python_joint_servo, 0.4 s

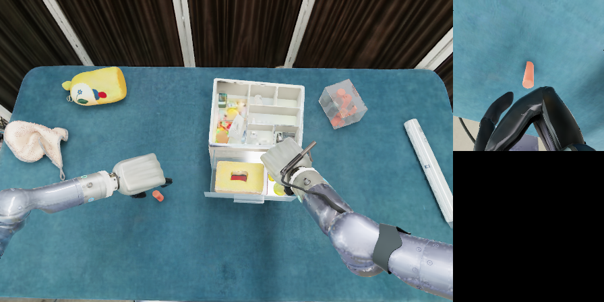R joints 77 -59 14 -106 23 34 -89, 433 -143 180, -35 12 -93, 85 46 -26, 39, tips -26 96 112, -44 129 133, -38 81 81, -50 80 67, -57 81 48. L joints -36 -94 -64 -52 41 -47 106, 431 172 85, -30 -15 -94, 46 -89 -1, 41, tips 16 91 121, 35 125 142, 32 78 86, 43 79 71, 57 78 60. Camera 244 -17 863, 36 0 -93, 2 -100 0
right.servo_j([1.349, -1.033, 0.245, -1.847, 0.404, 0.585, -1.547])
right.gripper.move(0.039)
right.move_thumb(-0.026, 0.096, 0.112)
right.move_index(-0.044, 0.129, 0.133)
right.move_middle(-0.038, 0.081, 0.081)
right.move_ring(-0.050, 0.080, 0.067)
right.move_little(-0.057, 0.081, 0.048)
left.servo_j([-0.622, -1.636, -1.112, -0.904, 0.714, -0.815, 1.849])
left.gripper.move(0.041)
left.move_thumb(0.016, 0.091, 0.121)
left.move_index(0.035, 0.125, 0.142)
left.move_middle(0.032, 0.078, 0.086)
left.move_ring(0.043, 0.079, 0.071)
left.move_little(0.057, 0.078, 0.060)

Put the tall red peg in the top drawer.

right.servo_j([1.001, -0.805, 0.401, -2.070, 0.045, 0.512, -1.447])
right.gripper.move(0.046)
left.servo_j([-0.651, -1.756, -1.144, -0.711, 0.703, -0.878, 1.992])
left.gripper.move(0.000)
left.move_thumb(0.013, 0.095, 0.110)
left.move_index(0.035, 0.111, 0.138)
